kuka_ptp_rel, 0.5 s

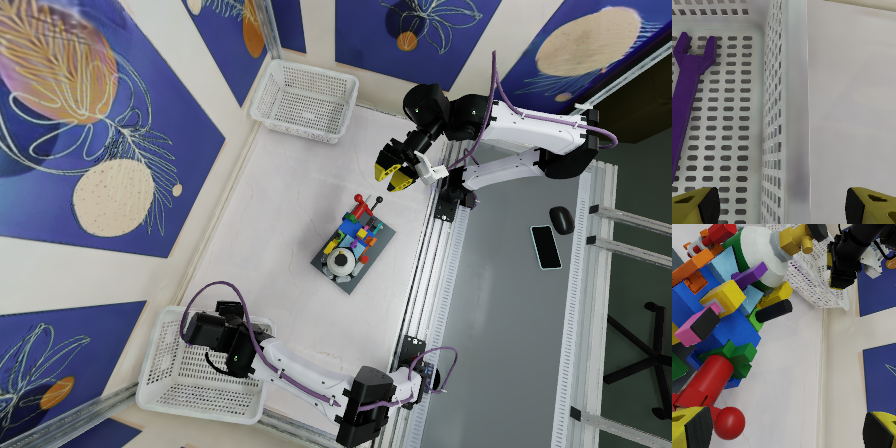R joints 4 59 58 -39 -56 -95, 254 -149 282, 37 85 -37, 59 9 80, 59. L joints -1 124 110 -38 -7 -10, 567 313 137, 60 12 -79, 20 -98 0, 52. Camera 293 115 847, 8 -22 -97, -95 -31 -1

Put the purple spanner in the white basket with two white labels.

R: GRIP(59.9)
L: PTP_REL {A1 -0.86, A2 1.64, A3 -2.18, A4 3.78, A5 -0.50, A6 -0.69}
